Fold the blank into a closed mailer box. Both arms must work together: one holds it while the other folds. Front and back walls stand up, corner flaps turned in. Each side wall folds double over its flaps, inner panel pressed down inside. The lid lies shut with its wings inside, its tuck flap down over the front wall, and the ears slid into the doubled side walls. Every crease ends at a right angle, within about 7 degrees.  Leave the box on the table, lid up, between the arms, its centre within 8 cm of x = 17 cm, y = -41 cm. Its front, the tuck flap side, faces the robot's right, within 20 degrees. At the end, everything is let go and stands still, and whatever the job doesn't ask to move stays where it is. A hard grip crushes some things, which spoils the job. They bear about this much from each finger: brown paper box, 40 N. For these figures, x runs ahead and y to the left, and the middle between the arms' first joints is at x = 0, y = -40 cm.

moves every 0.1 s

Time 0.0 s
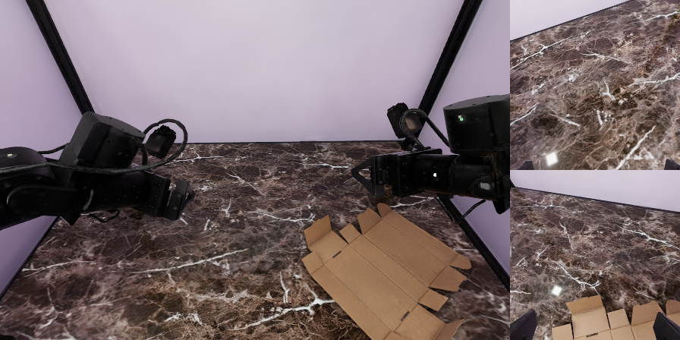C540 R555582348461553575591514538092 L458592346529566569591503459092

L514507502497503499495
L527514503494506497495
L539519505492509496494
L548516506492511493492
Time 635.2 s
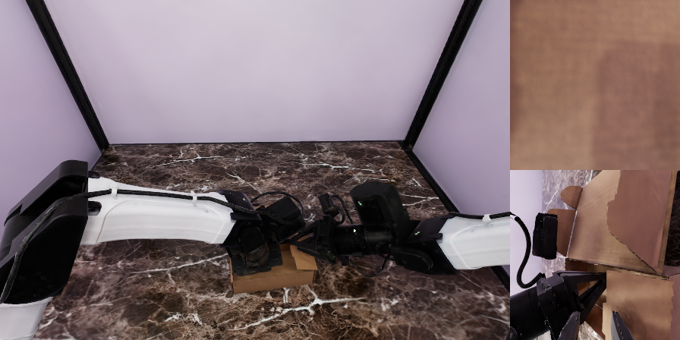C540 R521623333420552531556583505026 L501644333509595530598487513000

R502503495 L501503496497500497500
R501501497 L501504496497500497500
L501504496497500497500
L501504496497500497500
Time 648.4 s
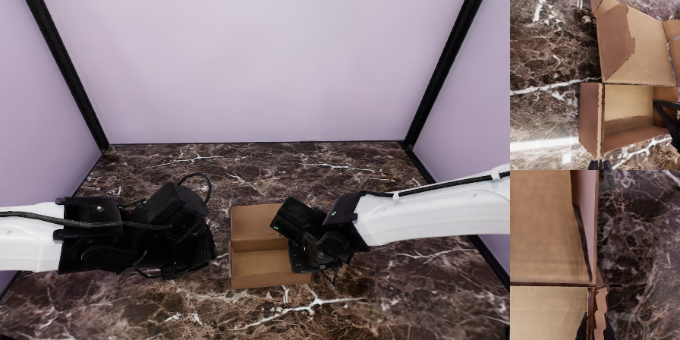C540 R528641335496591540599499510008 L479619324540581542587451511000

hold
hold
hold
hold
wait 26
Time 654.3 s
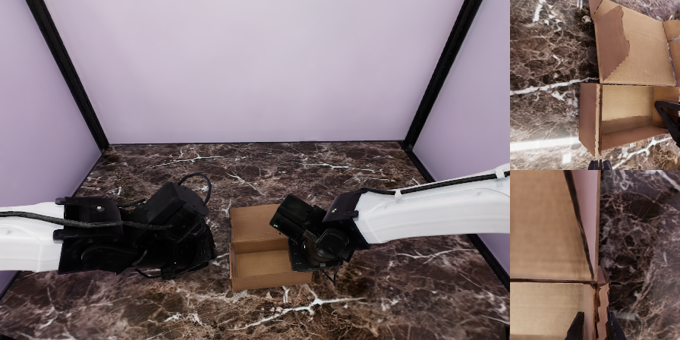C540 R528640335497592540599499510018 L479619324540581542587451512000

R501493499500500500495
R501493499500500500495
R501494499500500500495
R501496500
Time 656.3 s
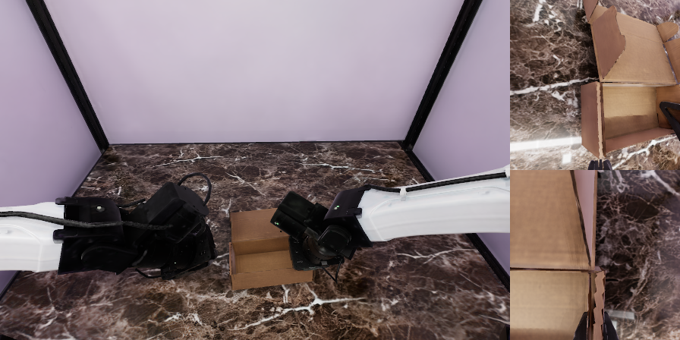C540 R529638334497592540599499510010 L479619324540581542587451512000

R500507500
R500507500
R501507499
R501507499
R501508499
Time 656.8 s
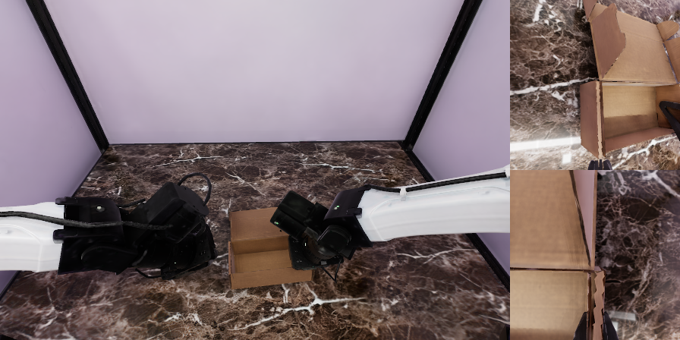C540 R528638335496591540599500510010 L479619324540581542587451512000

R502508499
R503508498
R504508498
R504507497
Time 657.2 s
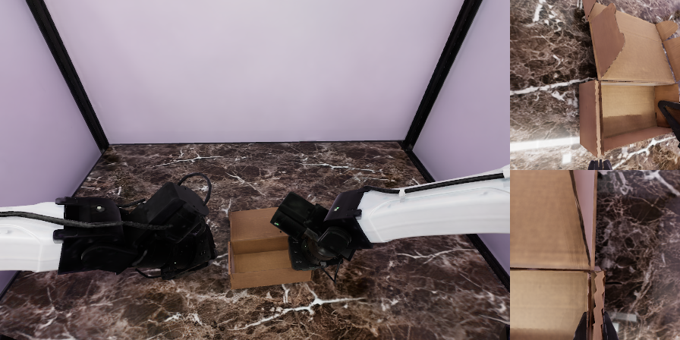C540 R528639335496591540599500510010 L479619324540581542587451512000

R503505498
R502503498
R502502499
R502502499
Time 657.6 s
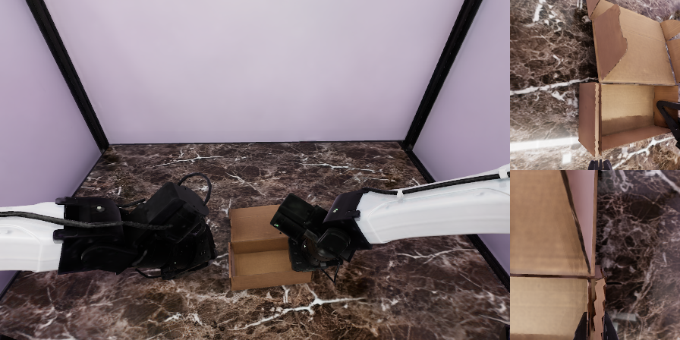C540 R528640335496592540599500510010 L479619324540581542587451512000

R502501499
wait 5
R501501500
hold
R501502499
R500502499
R501502499
R501503500
R501503500
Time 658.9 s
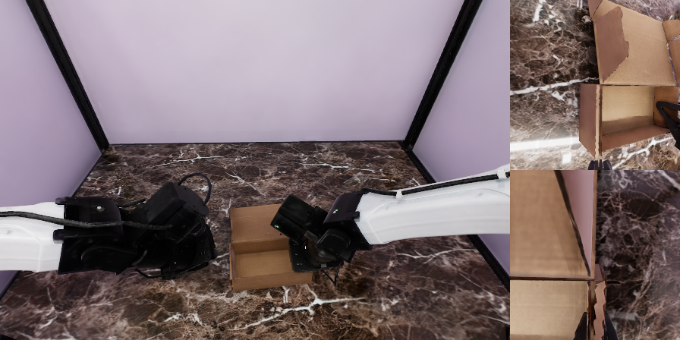C540 R529640334497592540599499510010 L479619324540581542587451512000

R500503500
R499502501
R498501501
R498500501
R498500501
R498500501
R498500501
R498500501
R498499501
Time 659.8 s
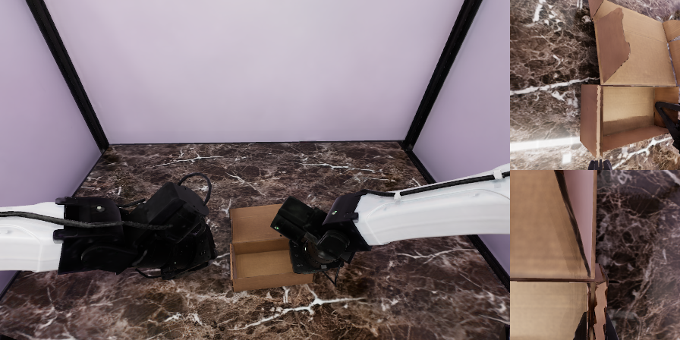C540 R529641334497592539599498511010 L479619324540581542587451512000

R498499502
R498499502
R498499501
R498499501
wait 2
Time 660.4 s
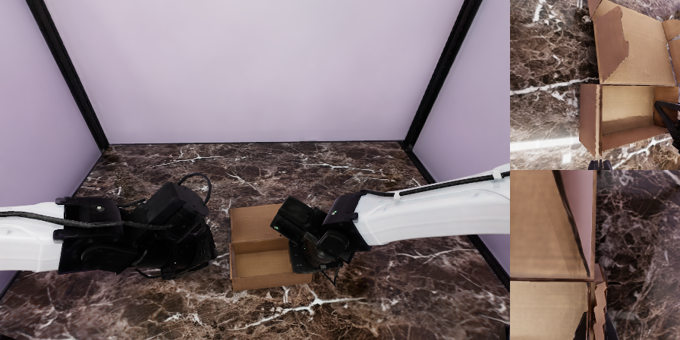C540 R529641334497592540599499510010 L479619324540581542587451512000

hold
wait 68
R500500500500500500495
R500500500500500500495
R500500500500500500495
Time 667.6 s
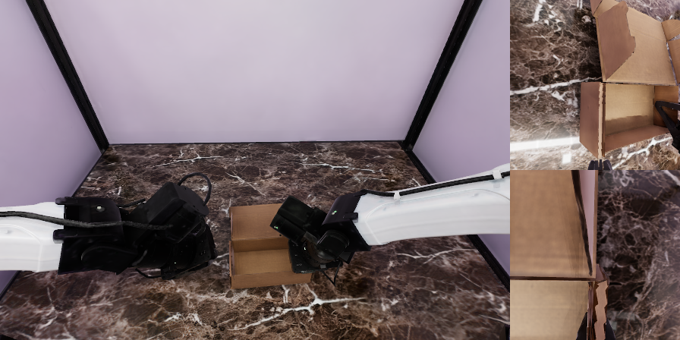C540 R529641334497592540599499510007 L479619324540581542587451512000

R500500500500500500495
R501500500500500500495
R500500500500500500504
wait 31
R500500500500500500514
hold
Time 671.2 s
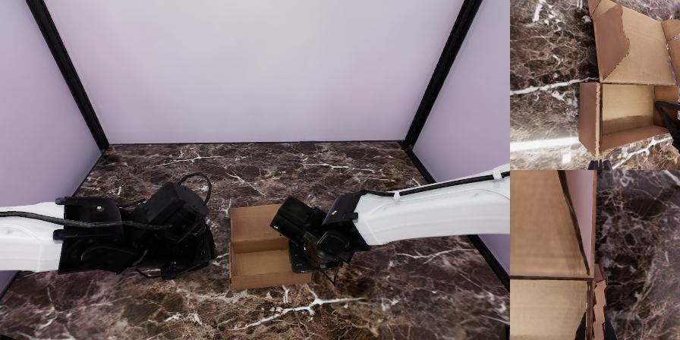C540 R529641334497592540599499510014 L479619324540581542587451512000

hold
R500500500500500500492
R500500500500500500494
R500500500500500500494
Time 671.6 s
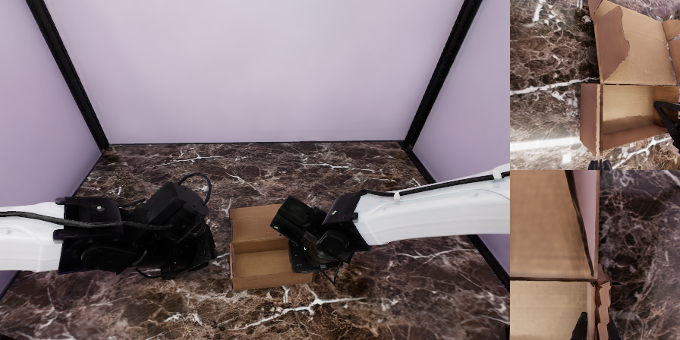C540 R529641334497592540599499510013 L479619324540581542587451512000

hold
hold
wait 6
R500500500500500500506
R500500500500500500506
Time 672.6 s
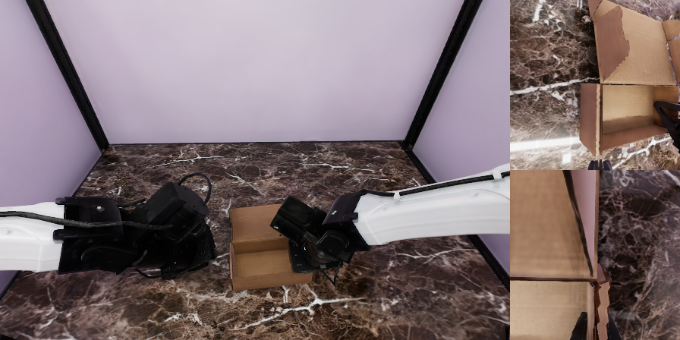C540 R529641334497592540599499510015 L479619324540581542587451512000

R500500500500500500505
hold
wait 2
R500500500500500500507
R500500500500500500507
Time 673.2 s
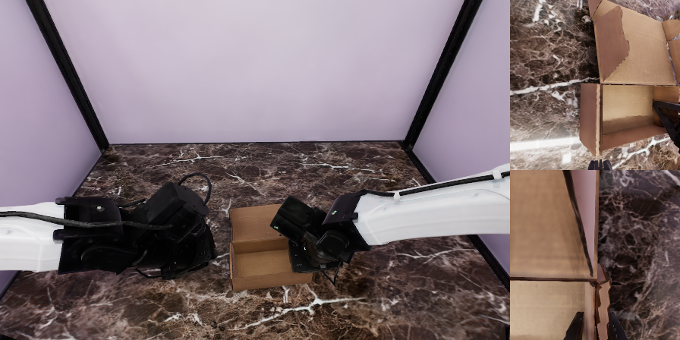C540 R529641334497592540599499510022 L479619324540581542587451512000

hold
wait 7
R500495500
R500492500
R500488500
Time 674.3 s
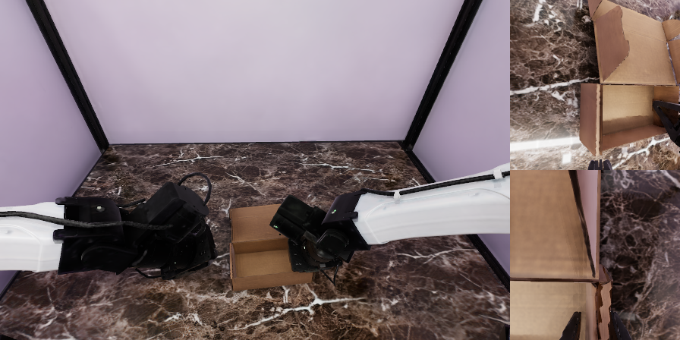C540 R528640335497592540599499510024 L479619324540581542587451512000

R501486499
R502480499
R502474499
R502468499
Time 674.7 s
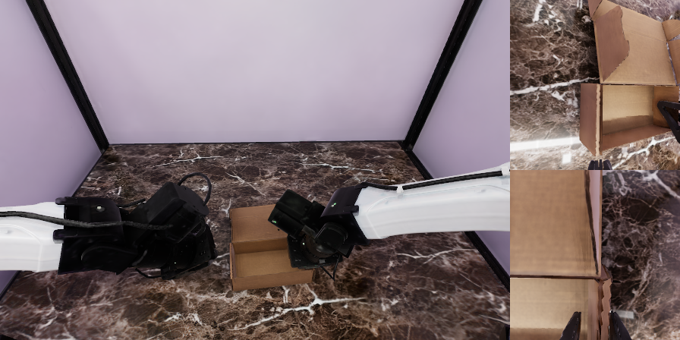C540 R528637335497592539599499511024 L479619324540581542587451512000

R502465498
R501468496496500500506
R499471494492500499506
R498481493492492497506
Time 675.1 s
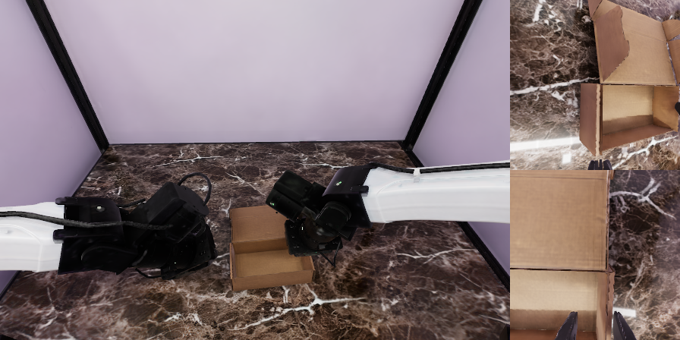C540 R525626336494592539599501511030 L479619324540581542587451512000

R500492491492484496500
R504504490493477493500
R503506491494472493500
R500504492495470494505
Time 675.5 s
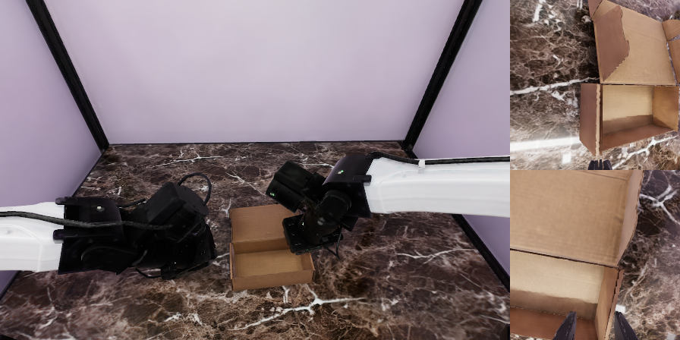C540 R524625334491594533596499529032 L479619324540581542587451512000

R498504492496469495505
R497503493496468495506
R497503493496468496500
R496503494496467496500
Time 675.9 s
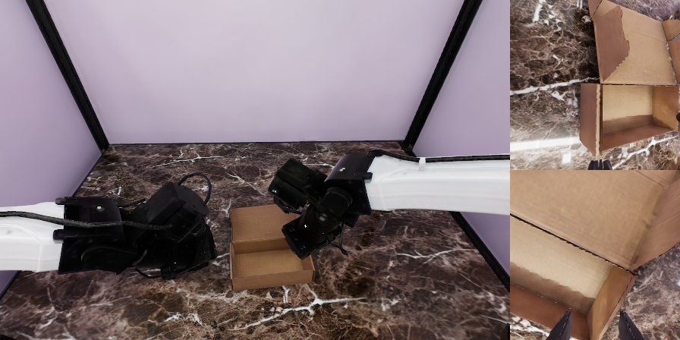C540 R523626333487596527584496554038 L479619324540581542587451512000

R495502494496467497500
R494501494497467497500
R493502494496467497500
R494503494496467496506
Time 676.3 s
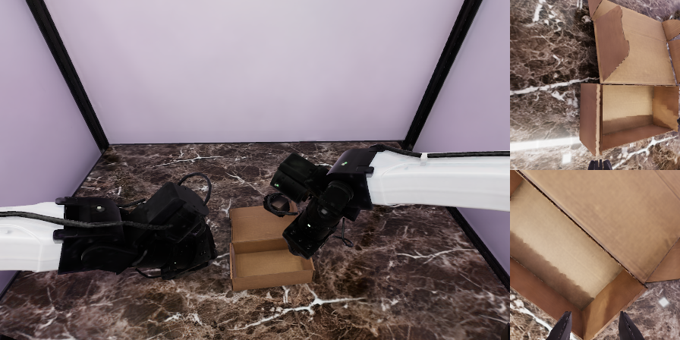C540 R522625333482596521566496575039 L479619324540581542587451512000

R494505494496467496506
R495506493495467496506
R496506492495467496500
R495505492495467496500
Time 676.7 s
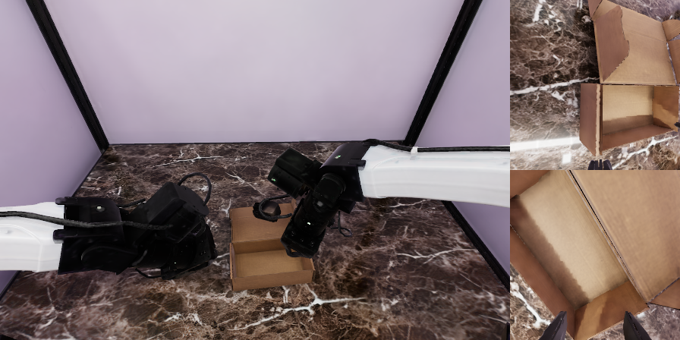C540 R520625332481597514542495591045 L479619324540581542587451512000

R496506492495468496500
R496506492495468496505
R497506491495468496505
R498505491494467496505
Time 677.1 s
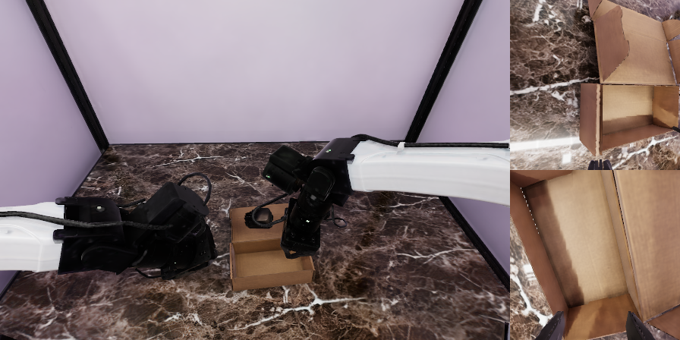C540 R518625332481598507515496599050 L479619324540581542587451512000

R498505490494467496500
R499505491494475497500
R502505491495484498500
R503505491495491498500
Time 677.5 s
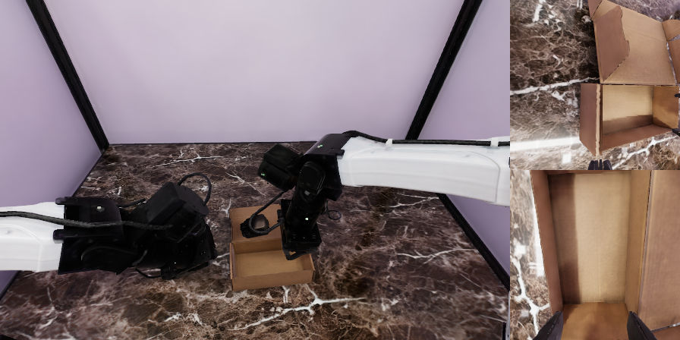C540 R517626332483598501494498600051 L479619324540581542587451512000

R503504492496495499500
R502504493496496499500
R502504494496497500500
R502504495496498500500
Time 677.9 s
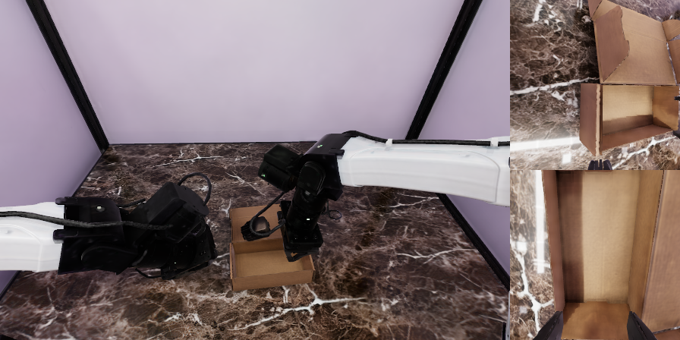C540 R517626331483599499490499600051 L479619324540581542587451512000

R501503496497499499500
R501503497
R500502498
hold
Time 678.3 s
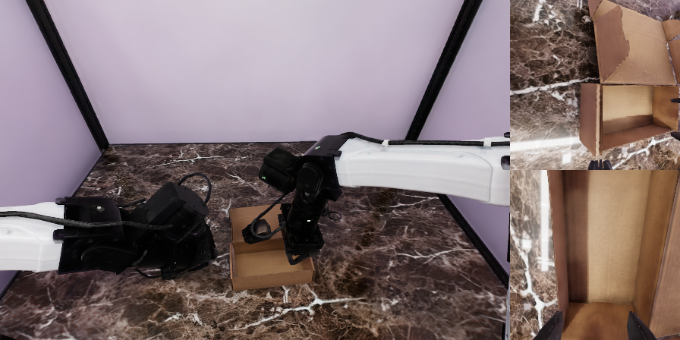C540 R518627330484599496490502599051 L479619324540581542587451512000

R499498501
R498498501
hold
hold
hold
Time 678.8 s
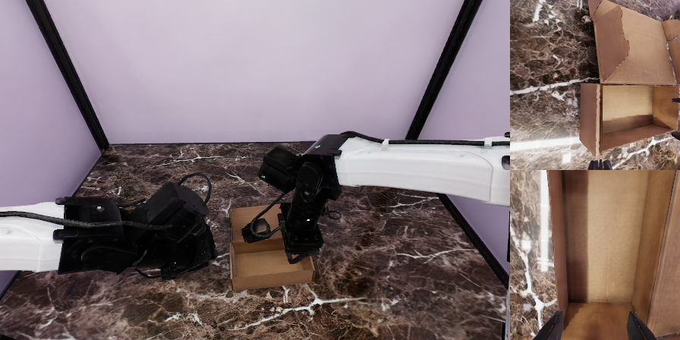C540 R518627330484599496490502599051 L479619324540581542587451512000

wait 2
R505499502500501507495
R511498503499502514495
R515498503499502521490
R514490506500502525490
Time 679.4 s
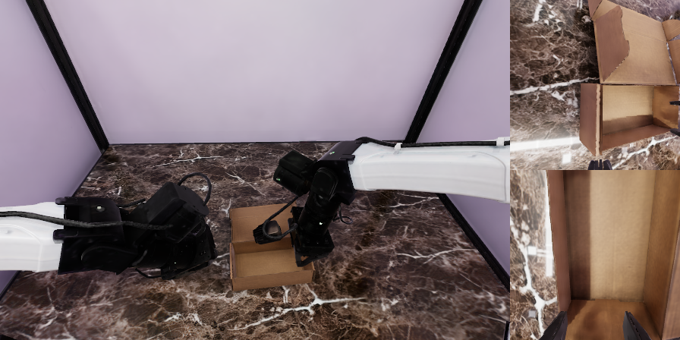C540 R523630329477597493493505600043 L479619324540581542587451512000

R502484507503501523490
R494488505503498522490
R494495502502497520490
R496499498501497515490
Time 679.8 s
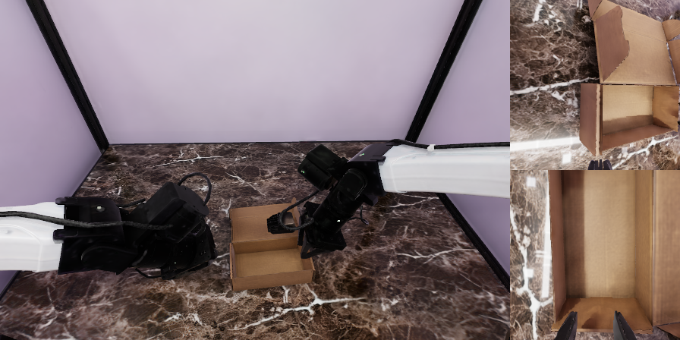C540 R525629331461592494494504600028 L479619324540581542587451512000

R498497500501498516490
R497494502502498518490
R498493500502498516490
R499494501503498516491
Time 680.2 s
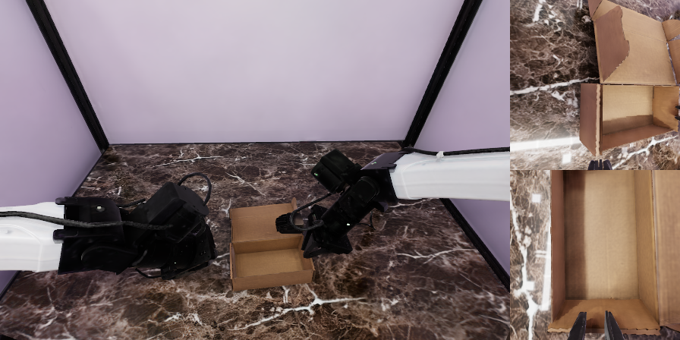C540 R526630331451587493495505600014 L479619324540581542587451512000

R498494501503498517492
R498495499503498515494
R498493500502498511495
R497493499502498507495
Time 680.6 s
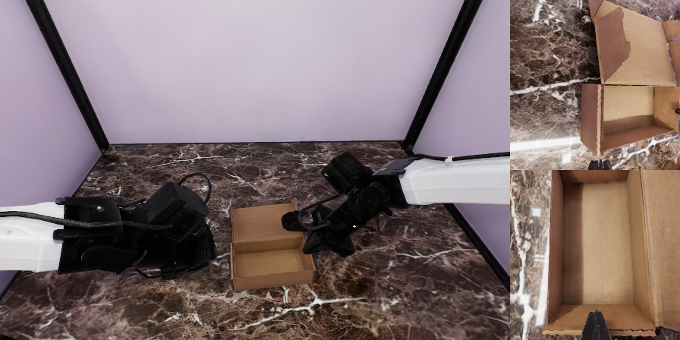C540 R526630332443582494494504600001 L479619324540581542587451512000

R497494498502498506500
R498495498502498505500
R498495498502499505500
R499495498502499503500
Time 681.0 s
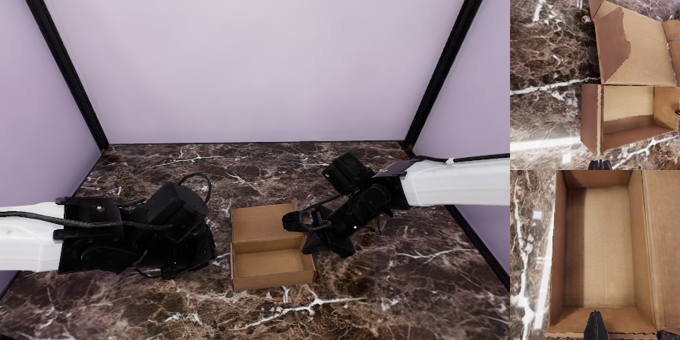C540 R526630331441580493493503600000 L479619324540581542587451512000

R499495499502499503505
R499497500
hold
R501502500
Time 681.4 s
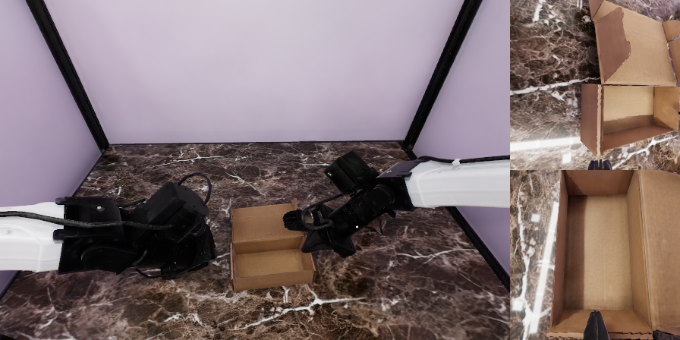C540 R526628331438579494492501600000 L479619324540581542587451512000

R501502500
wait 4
R501503500
R500505501
R500507501
R500508501
R500510502
R500511502
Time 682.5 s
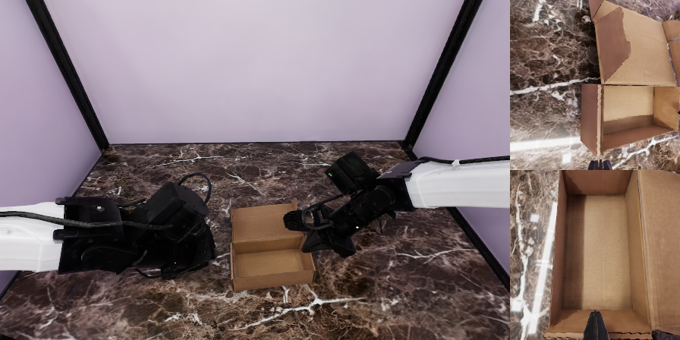C540 R526629332438578495492500600000 L479619324540581542587451512000

R500511502
R500510500
R500508500
R500507500
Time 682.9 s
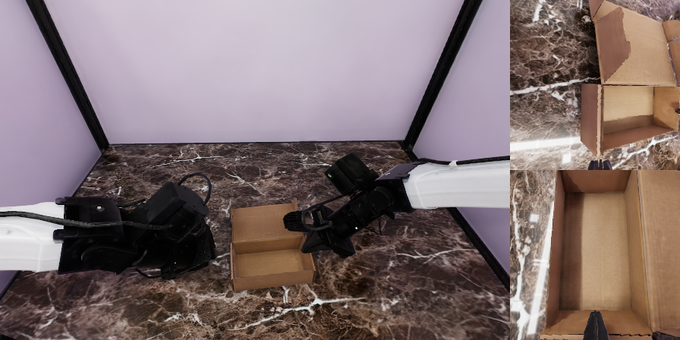C540 R526630332438578495492500600000 L479619324540581542587451512000

R500507500
R500507500
R500506500
R500504500
hold
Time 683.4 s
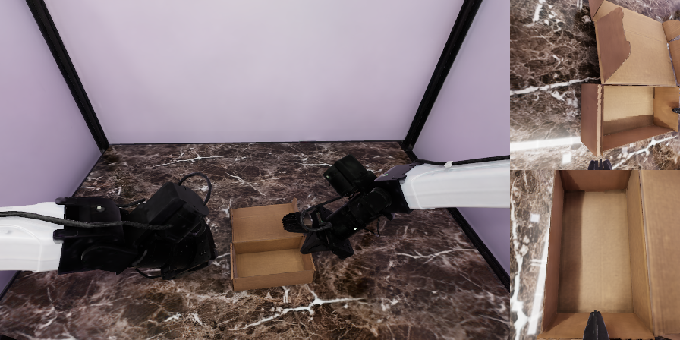C540 R525631332438578494492501600000 L479619324540581542587451512000

hold
hold
R496497499500501494518
R491493498500501489518
R484494498501501482538
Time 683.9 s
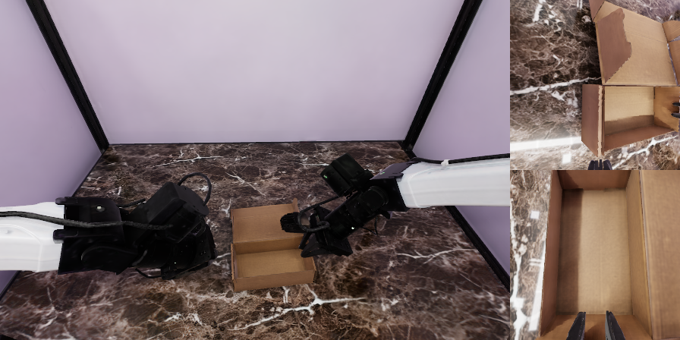C540 R524631332442581494491501600022 L479619324540581542587451512000

R480495498501501479525
R486497498501502482516
R495504498500504482517
R500506499501505484517
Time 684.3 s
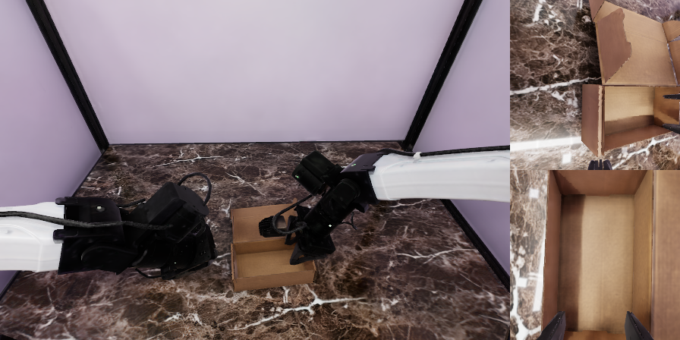C540 R518631331455589494489502599053 L479619324540581542587451512000

R498504501501505485511
R495502500502503488500
R497500501502503490500
R499501502502503492500
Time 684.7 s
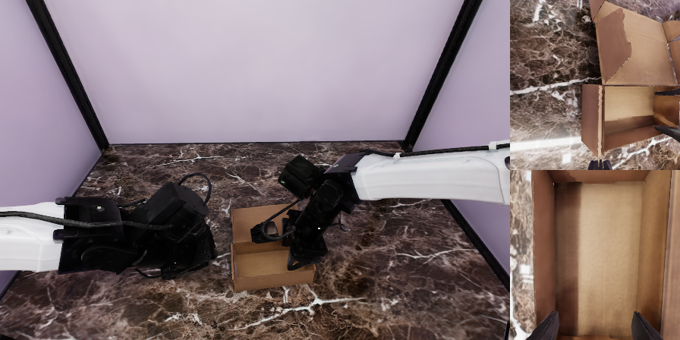C540 R517634331465593494490503599058 L479619324540581542587451512000

R499501502502503494500
R498501502502503495500
R497498501502503496500
R496495502502502497500
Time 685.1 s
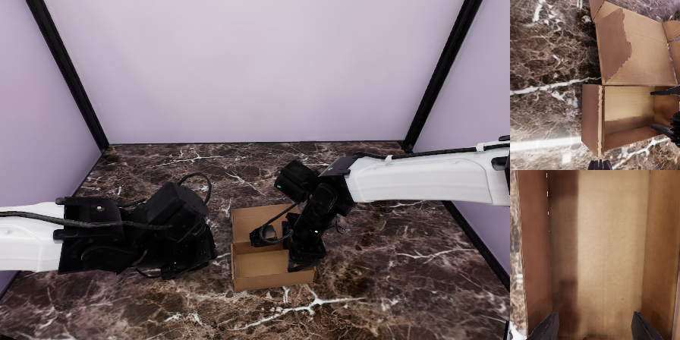C540 R518637331469595494491503600058 L479619324540581542587451512000

R496493502502502498500
R497492502502502499500
R497492502502502499500
R497492502
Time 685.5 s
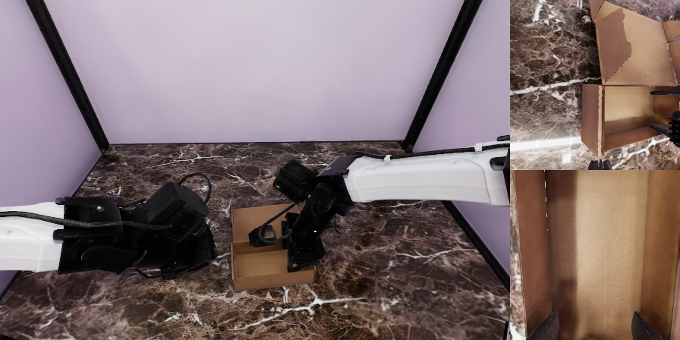C540 R517636331469595495492503600058 L479619324540581542587451512000

R497493501
R498495501
R500497500
R501498500
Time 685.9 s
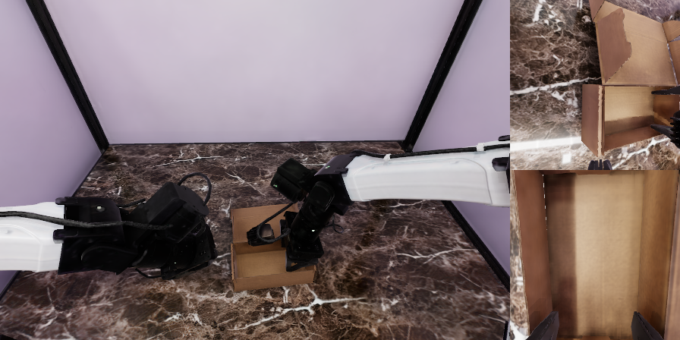C540 R517635331470595496493502600058 L479619324540581542587451512000

R500497501
R499497501
R499497501
R499498501
R499498501
R499498500
R499498501
R499498501
R500498499500500501508
R500498498500500501508
R500498498500500501511
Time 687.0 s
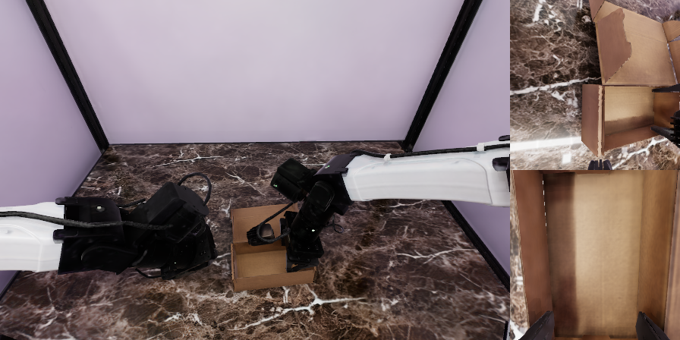C540 R517635331471595496493502600066 L479619324540581542587451512000

R500498498500500501506
R500498498
R500498498
R500499498
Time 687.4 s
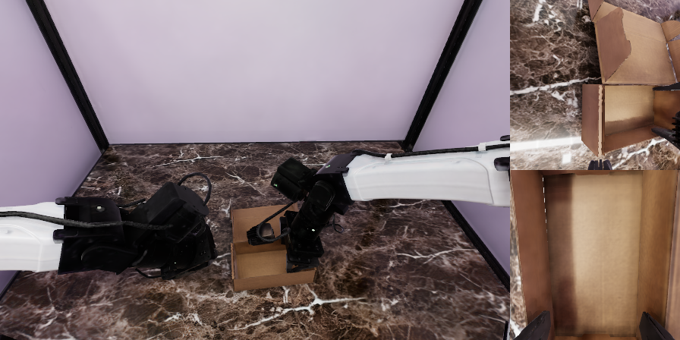C540 R517635331470595497493501600071 L479619324540581542587451512000

R500500498
R500501497
R500503497
R501503497
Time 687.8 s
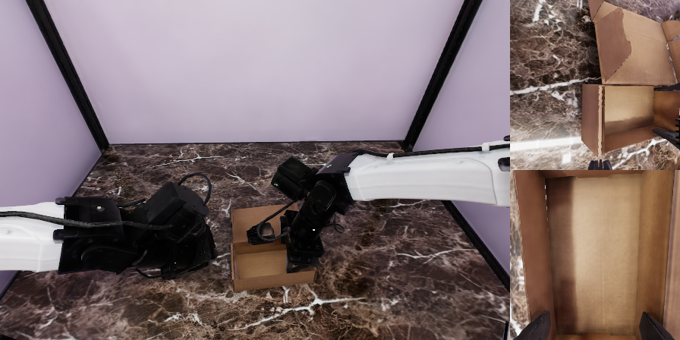C540 R517635331470595497493501600071 L479619324540581542587451512000

R500502498
hold
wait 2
R500500500500500500496
hold
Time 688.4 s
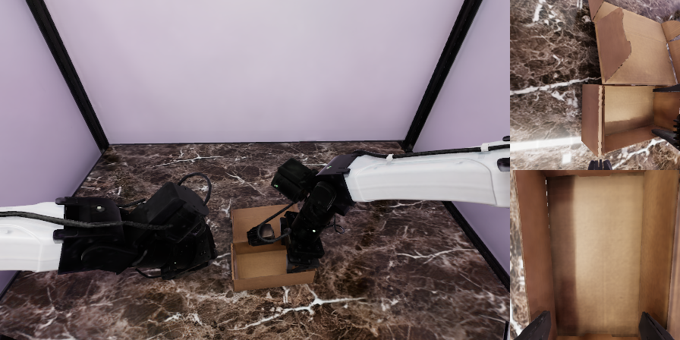C540 R517635331470595496493502600069 L479619324540581542587451512000

hold
hold
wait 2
R500500500500500500495
R500500500500500500495
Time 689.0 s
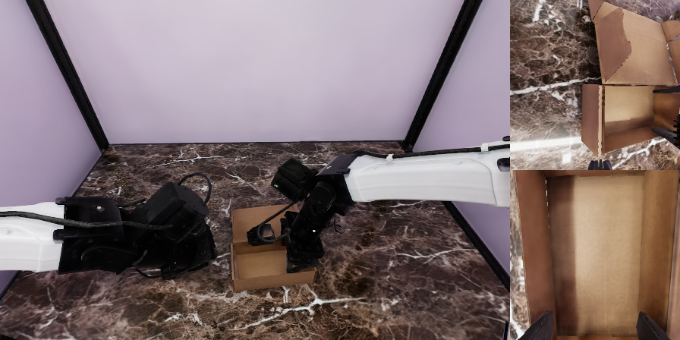C540 R517635331470595496493502600065 L479619324540581542587451512000

R500500500500500500495
hold
hold
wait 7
R502493501500500505495
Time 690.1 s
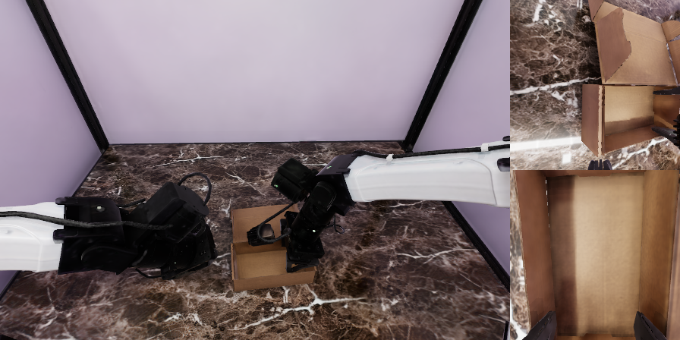C540 R517635331470595496493502600061 L479619324540581542587451512000

R504486501499500510495
R511482503499500516490
R514480507499500520490
R511486510500499517490
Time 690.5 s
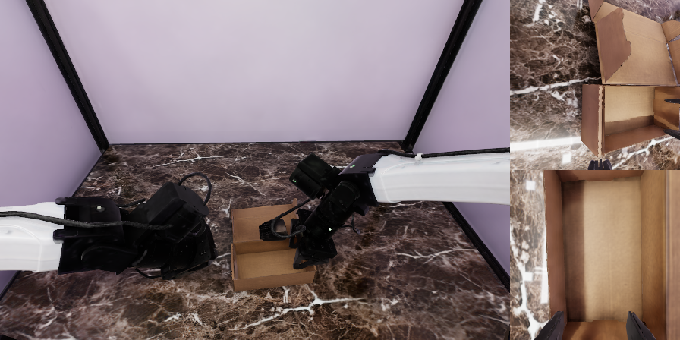C540 R521631330458591495496503600049 L479619324540581542587451512000

R508493509501498516490
R504499506501496515490
R506502503500496514490
R506499505501497513490
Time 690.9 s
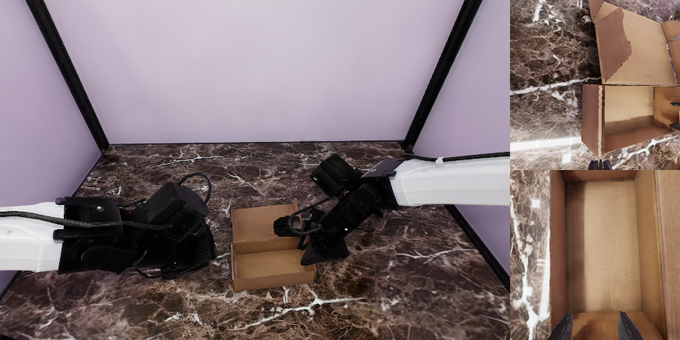C540 R525631330448585494495504600035 L479619324540581542587451512000

R504496508502497512490
R502496506503497511490
R500498505502497508490
R499500504502497505490
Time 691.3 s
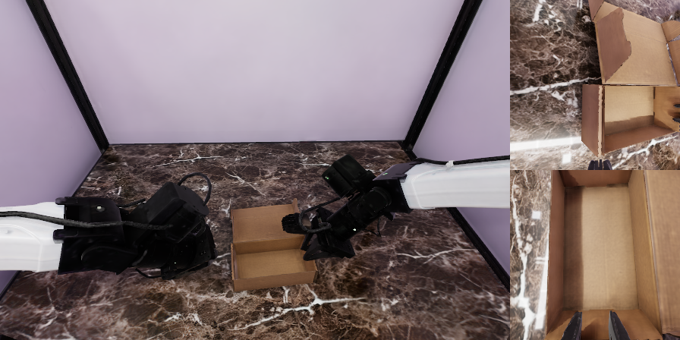C540 R526631331441581494495503600021 L479619324540581542587451512000

R498501504502497503490
R499502504502498502491
R500504503501498502493
R500506503501498502494
